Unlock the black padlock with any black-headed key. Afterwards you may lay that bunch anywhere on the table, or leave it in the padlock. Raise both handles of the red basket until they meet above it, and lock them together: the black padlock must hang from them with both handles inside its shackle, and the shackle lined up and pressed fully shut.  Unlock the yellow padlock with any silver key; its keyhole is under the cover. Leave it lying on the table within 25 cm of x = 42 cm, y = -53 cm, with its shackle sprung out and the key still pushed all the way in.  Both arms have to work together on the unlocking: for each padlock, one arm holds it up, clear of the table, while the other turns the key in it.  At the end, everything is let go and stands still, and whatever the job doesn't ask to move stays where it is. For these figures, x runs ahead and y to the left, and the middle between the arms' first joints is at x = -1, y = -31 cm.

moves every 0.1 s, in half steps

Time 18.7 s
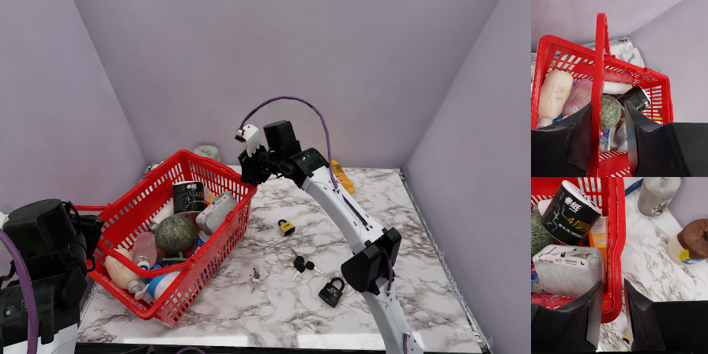C547 R484646390427551546552497585026 L405620328442538572538435566032

R504512502493500509500
R506492503499500510500
R509484505503500510500
R512472503505500510500
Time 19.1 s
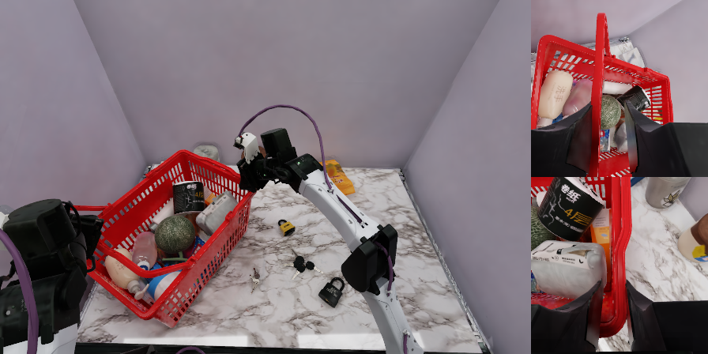C547 R482652390426552543551501586026 L405620328442538572538435566032

R516468500505502508500
R518466500505502508500
R518468500505502506500
R520466500503502506500
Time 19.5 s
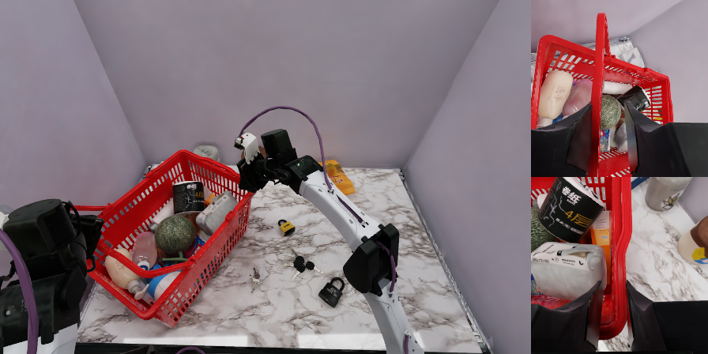C547 R482652390426551544551501586026 L405620328442538572538435566032

R520468500
R520466500
R520468500
R518470500
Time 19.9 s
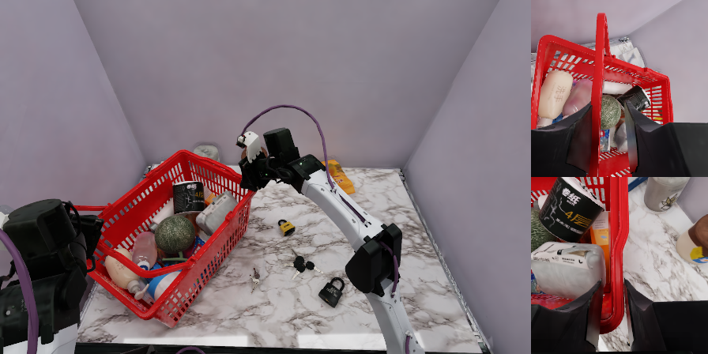C547 R484650390426550544552501586026 L405620328442538572538435566032

R510478499
R498488496
R489502493
R489510495
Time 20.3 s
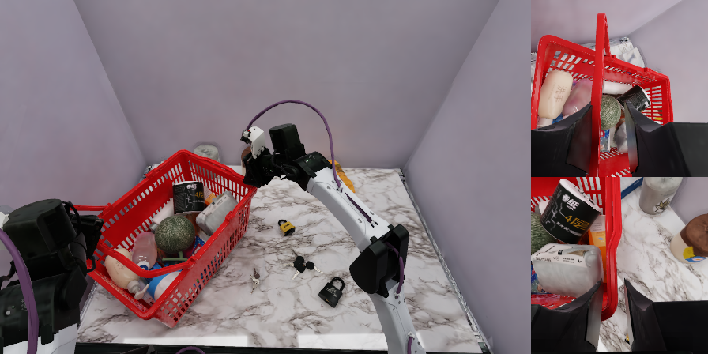C547 R486647391425548546553501585026 L405620328442538572538435566032

R492510497
R494510501
R494510501
R496510500
R496510500
R496508500
R496508500
R496508500
R496508500
R496508500
R496508500
R496508500
R498508502
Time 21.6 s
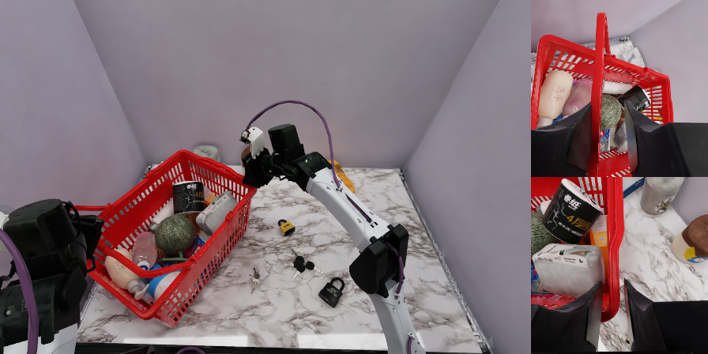C547 R485647390425548545552501585026 L405620328442538572538435566032

R500506502
R500504502
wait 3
R502496504
R502494504
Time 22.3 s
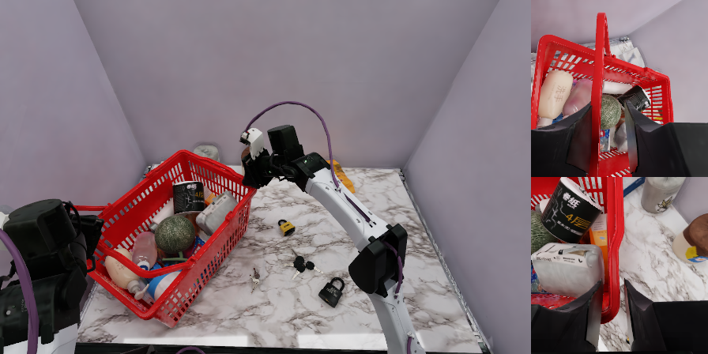C547 R485648390425549545552501585026 L405620328442538572538435566032

R502494504502500500495
R504498502500500500495
R504502500500500498495
R504502500500500498495
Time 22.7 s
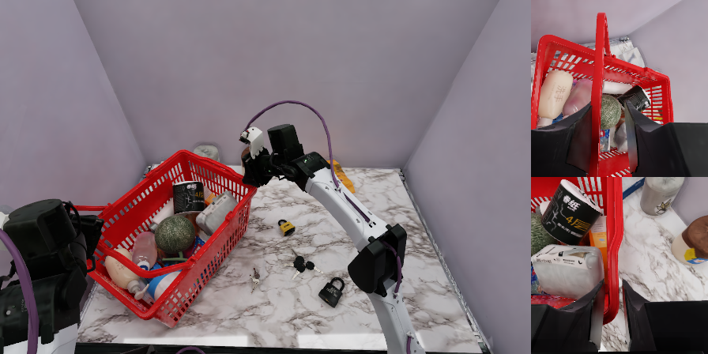C547 R485647391425548545552501585021 L405620328442538572538435566032

R504500500500500498495
R504500502500500498495
R504500502500502498495
R504500502500502500495
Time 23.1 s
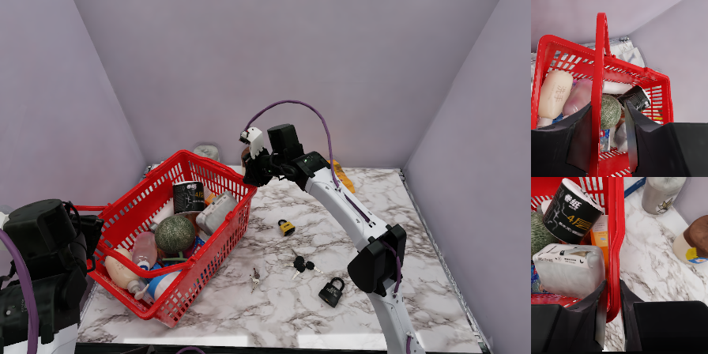C547 R485647390425549545552501586014 L405620328442538572538435566032

R504500504502502500495
R505502506502502500495
R505502506502502500495
R504500504502502500495
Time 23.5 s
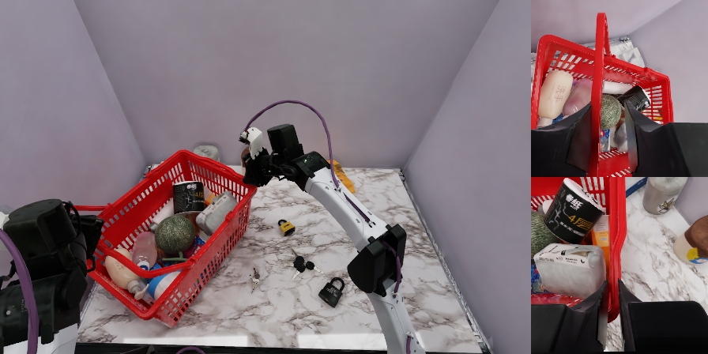C547 R485647390425549544551502586012 L405620328442538572538435566032

R502500504502502500495
R500500502502502500508
hold
hold
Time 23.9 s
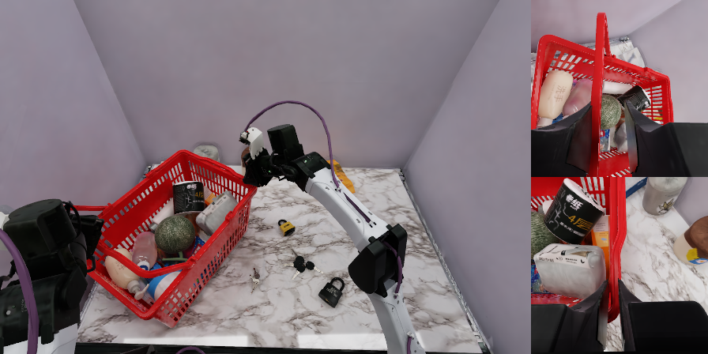C547 R485647390424548544551501586012 L405620328442538572538435566032

R502500504
R502502504
R502500504
R502500504
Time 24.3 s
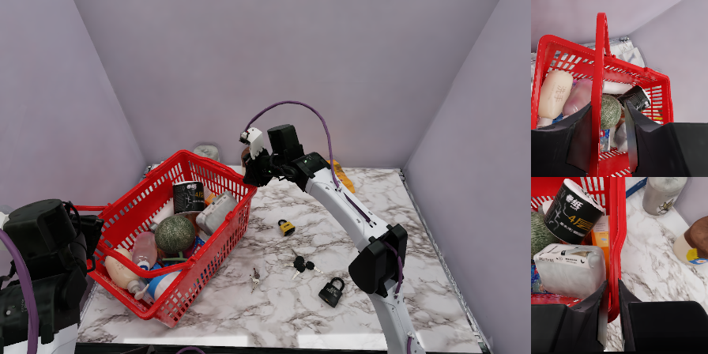C547 R485647390424548545551501586012 L405620328442538572538435566032

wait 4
R502496502504502498500
R502490502508502495500
R502482502513502491500
R502472502521502488500
R500458498528500483500
R500444496536500480500
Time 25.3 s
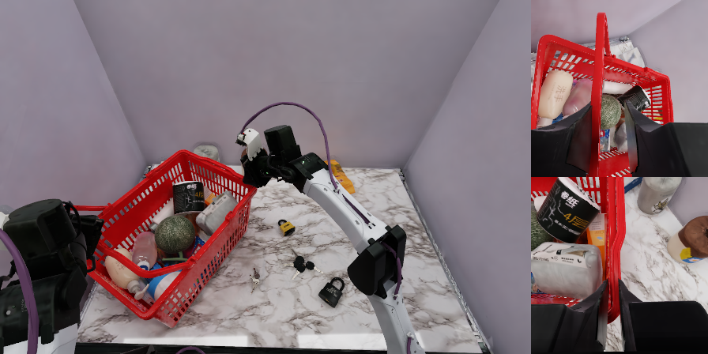C547 R484647390428550548553493585012 L405620328442538572538435566032

R497426490546498477500
R494414487551496474500
R492398479557496474500
R489380473562494475500
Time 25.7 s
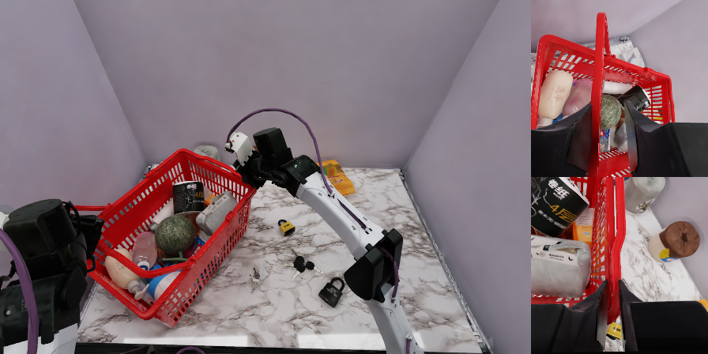C547 R484645389437552558550470581013 L405620328442538572538435566032

R484370464564492477500
R479370456562490479500
R476380450560488479500
R472386445558488480500
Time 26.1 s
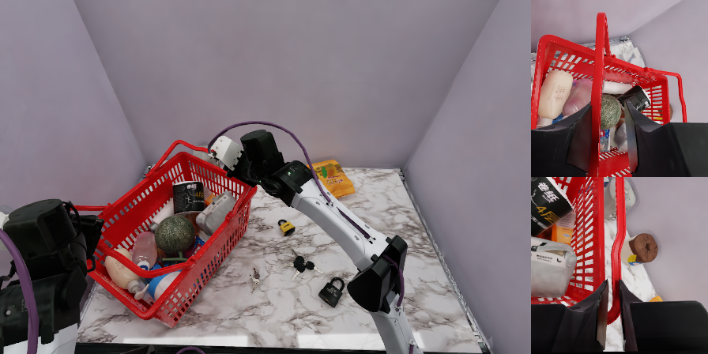C547 R482635387445544571543441569013 L405620328442538572538435566032

R467394437556486480500
R464398431554486478500
R460408428552486478500
R457414424552484476500
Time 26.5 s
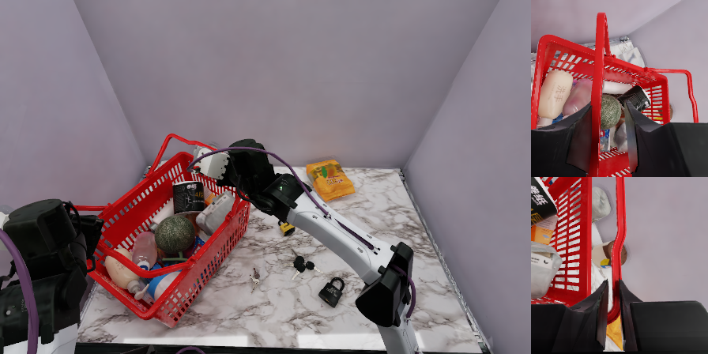C547 R479626382450532581532420551013 L405620328442538572538435566032

R455426420550484476500
R455434418548484475500
R453446417547486473500
R453456419547486471500
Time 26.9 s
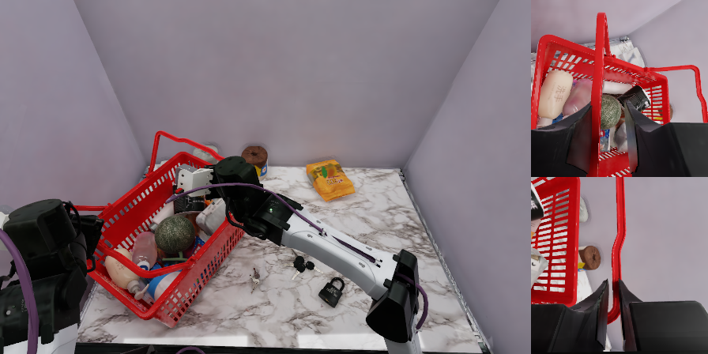C547 R474619373452517586519406530012 L405620328442538572538435566032

R455468424543488471500
R458476432537488474500
R463484442532490476500
R473490457520488482500
